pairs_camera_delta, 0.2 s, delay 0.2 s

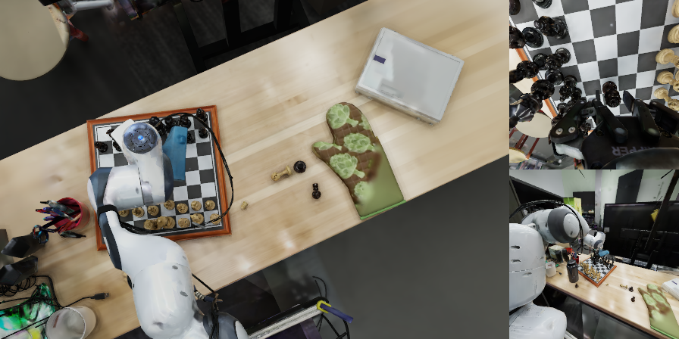R -297 -11 1362, -16 16 97, -5 98 -17, 48. Camera 1413, 0 -14 -99

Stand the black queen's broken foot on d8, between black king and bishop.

position x=-2 y=+0 z=-3 rotation rx=+0.0 ry=-0.7 rz=-0.1 grip=+1
